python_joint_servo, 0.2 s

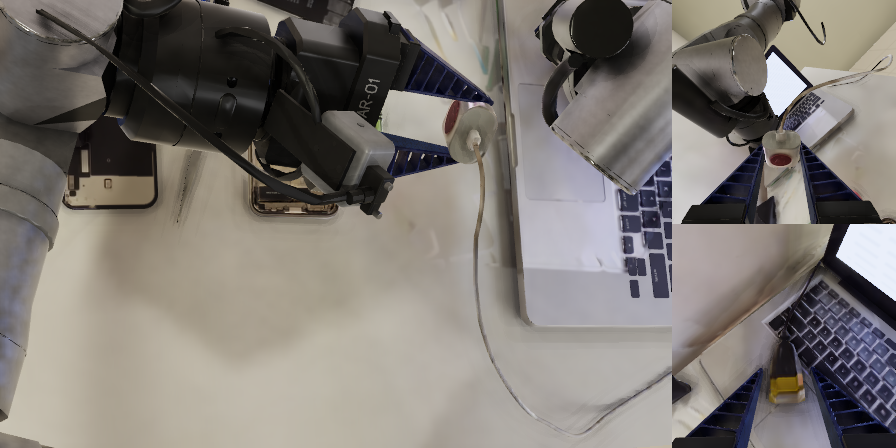R joints -37 -27 45 -89 -2 89 3, 439 -230 32, 46 -41 -79, -67 -74 0, 58. L joints -27 17 -12 -68 103 80 -126, 329 -46 156, -13 -98 -13, -68 18 -71, 42. Camera 129 213 708, 23 -27 -94, -7 -96 26
right.servo_j([-0.648, -0.467, 0.782, -1.553, -0.031, 1.558, 0.050])
right.gripper.move(0.058)
left.servo_j([-0.466, 0.297, -0.213, -1.190, 1.799, 1.395, -2.195])
left.gripper.move(0.042)

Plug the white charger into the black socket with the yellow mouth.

right.servo_j([-0.648, -0.467, 0.782, -1.553, -0.030, 1.557, 0.051])
right.gripper.move(0.018)
left.gripper.move(0.000)
